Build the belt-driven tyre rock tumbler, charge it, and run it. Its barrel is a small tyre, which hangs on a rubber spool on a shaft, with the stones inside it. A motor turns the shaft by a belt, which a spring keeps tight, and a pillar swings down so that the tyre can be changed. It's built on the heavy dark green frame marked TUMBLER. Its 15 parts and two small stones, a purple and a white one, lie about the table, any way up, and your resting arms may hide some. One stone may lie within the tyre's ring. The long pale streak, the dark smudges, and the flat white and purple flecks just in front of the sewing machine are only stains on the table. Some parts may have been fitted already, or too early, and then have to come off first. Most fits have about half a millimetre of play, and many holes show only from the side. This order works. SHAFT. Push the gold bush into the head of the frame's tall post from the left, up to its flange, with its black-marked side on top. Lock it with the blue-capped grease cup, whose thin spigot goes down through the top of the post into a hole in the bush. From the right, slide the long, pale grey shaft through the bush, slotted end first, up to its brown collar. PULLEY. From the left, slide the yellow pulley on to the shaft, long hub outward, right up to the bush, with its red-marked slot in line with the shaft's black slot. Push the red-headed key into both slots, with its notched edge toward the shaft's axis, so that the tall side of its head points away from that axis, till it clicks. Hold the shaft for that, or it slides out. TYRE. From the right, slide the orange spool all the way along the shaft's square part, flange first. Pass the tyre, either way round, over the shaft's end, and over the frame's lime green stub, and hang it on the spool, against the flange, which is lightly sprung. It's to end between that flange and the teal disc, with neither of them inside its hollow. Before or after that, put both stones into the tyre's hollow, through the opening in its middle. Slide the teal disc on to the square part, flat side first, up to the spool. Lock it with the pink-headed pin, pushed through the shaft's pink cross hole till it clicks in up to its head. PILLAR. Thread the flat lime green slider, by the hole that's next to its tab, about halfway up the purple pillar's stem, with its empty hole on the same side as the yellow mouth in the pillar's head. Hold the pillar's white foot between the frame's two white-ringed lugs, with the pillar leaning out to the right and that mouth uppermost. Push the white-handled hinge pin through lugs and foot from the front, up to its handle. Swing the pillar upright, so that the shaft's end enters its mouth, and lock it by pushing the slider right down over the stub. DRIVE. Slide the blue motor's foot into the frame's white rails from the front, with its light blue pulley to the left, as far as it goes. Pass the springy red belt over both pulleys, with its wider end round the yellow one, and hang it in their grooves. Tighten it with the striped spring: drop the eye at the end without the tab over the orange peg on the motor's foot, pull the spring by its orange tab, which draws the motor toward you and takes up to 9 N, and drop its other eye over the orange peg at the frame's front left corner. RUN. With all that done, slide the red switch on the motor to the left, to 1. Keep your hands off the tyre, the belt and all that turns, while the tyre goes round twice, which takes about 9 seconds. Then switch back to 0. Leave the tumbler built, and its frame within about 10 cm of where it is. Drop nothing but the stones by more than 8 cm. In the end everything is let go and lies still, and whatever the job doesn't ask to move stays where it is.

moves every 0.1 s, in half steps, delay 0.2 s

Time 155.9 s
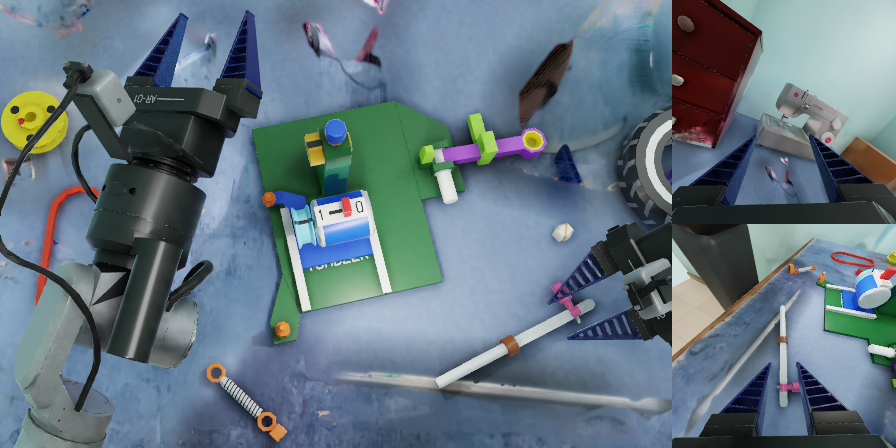C574 R564706282429563468455495589039e611613256 L472668348519493598585452480079e434682218

Re505508493 L394572474486470522500
Re505510493 L398578470484472523500
L402580465483474525500
L406586460481478529500e489494465
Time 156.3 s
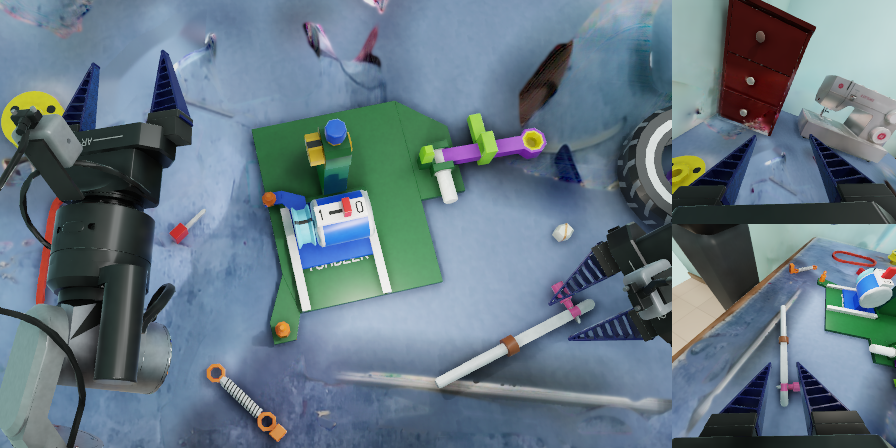C574 R564706282429562468455494589039e611613255 L450683343497504600594466504079e436682208

L408586456479480530500e476492470
L424576459479484528500
L439566463482488523500
L455548472487492516500e467492490
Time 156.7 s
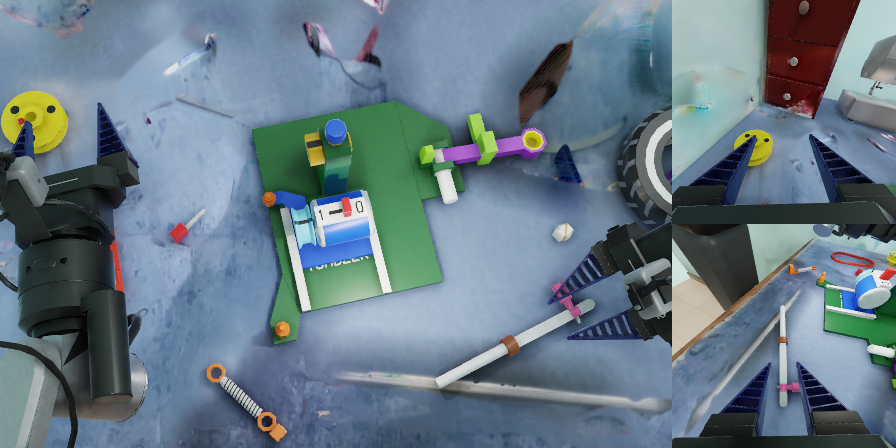C574 R564706282429563468455494589039e612613255 L432699334481515597597488521079e434681201

L469534480490494513500e460492498
L491516492494500508500
L503506499
hold
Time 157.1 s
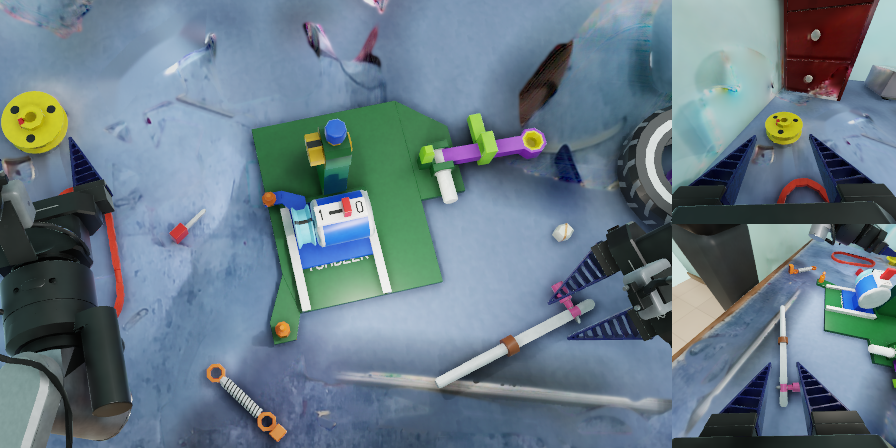C574 R564706282429563468455495589039e612614255 L424706330474520595596499526079e430680199

hold
hold
hold
hold
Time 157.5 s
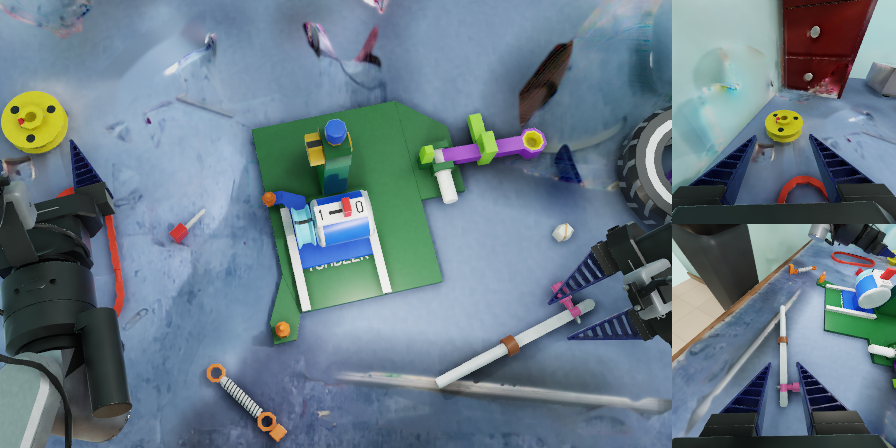C574 R564706282429563468455495589039e612614255 L425706330475520595597499526079e430680200

hold
R484514491496498498500 L496506520500498500500
R468528484494498498500 L491512542
R463534480 L487516547
R469534480 L484514543e477498549
R477526484 L489512532e474496541
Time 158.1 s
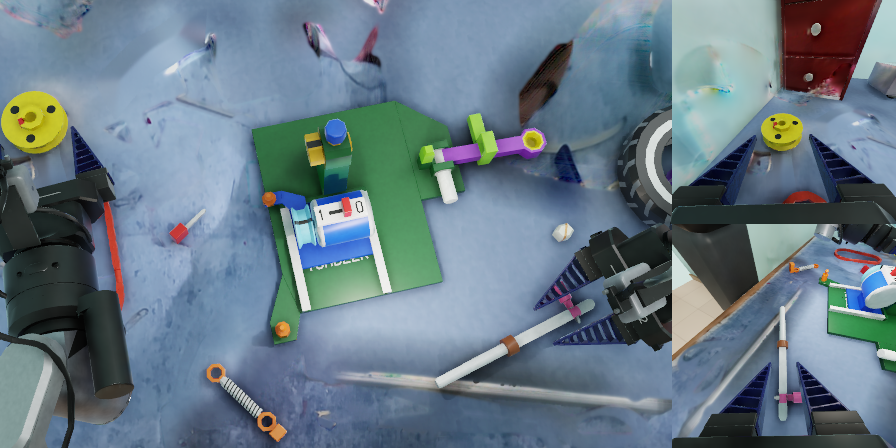C574 R559710280430563466455497589039e611615256 L424708337474520595596499526079e429681206

R481518488 L494508525
R492510494500500500461 L499508513500500500460
R495506496500500500461 L497502503500498500460
R499502497500500500475 L498502499500498500460
